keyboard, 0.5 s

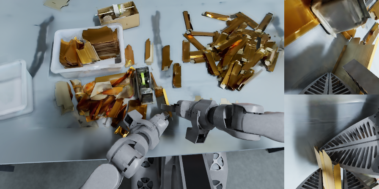R 95 701 271, -45 79 43, -89 -45 -10, 34. L 92 737 248, 43 70 57, 46 -71 53, 0. Camera 748, -1 91 42, 100 1 0

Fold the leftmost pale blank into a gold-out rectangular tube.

R> d5 r8 w5 k2 q5 j8 x1
